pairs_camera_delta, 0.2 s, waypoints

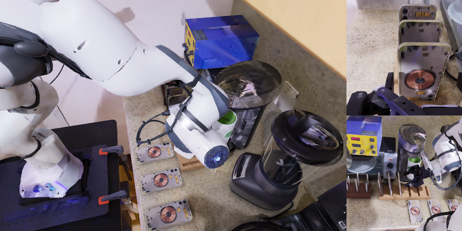R 38 3 834, -21 -30 93, 97 -18 16, 84. Camera 749, 0 -66 -75

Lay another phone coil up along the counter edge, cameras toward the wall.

position x=-6 y=+3 z=+22 rotation rx=+0.1 ry=+0.2 rz=+0.1
